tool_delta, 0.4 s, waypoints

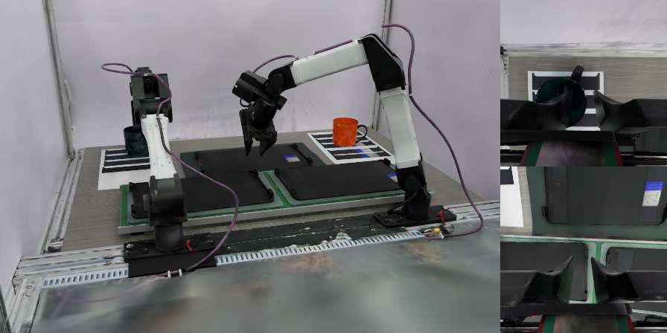R 12 451 1238, -24 78 58, 96 9 27, 37. L -349 490 1530, -18 66 73, 97 0 24, 43. Camera 565, 0 38 93, 100 0 0

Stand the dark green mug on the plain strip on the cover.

R500500500500500500501 L502500498499500501457
